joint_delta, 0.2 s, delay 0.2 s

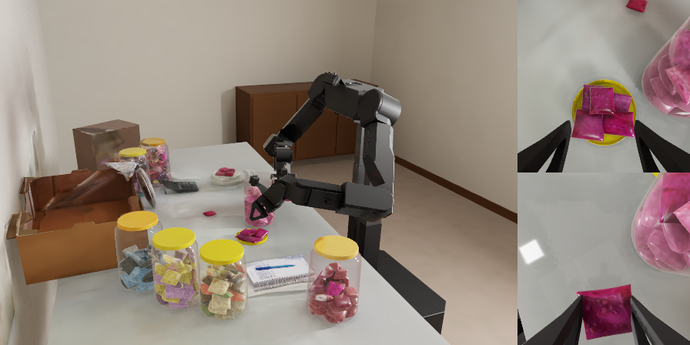R joints -32 24 67 -113 -38 -2 73, 300 25 69, 17 44 -88, 94 -34 0, 45. L joints 26 -35 -21 88 48 -33 -64, 476 211 102, 41 -49 -77, -77 -63 -1, 63. Camera 981 1630 809, -32 -88 -34, -94 34 0

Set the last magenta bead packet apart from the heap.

R504463567538532450468490 L500500500500500500500501
